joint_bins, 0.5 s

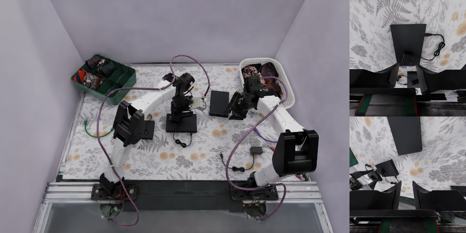R joints 5 87 67 -45 -15 34, 321 -212 127, 38 29 -88, -34 -84 -42, 32. L joints -39 128 116 -70 11 52, 347 20 85, -1 -24 -97, -100 3 1, 53. Camera -188 19 950, 52 2 -85, 0 -100 -2

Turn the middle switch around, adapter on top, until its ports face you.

128 128 128 128 128 128 87 128 128 127 129 128 128 145
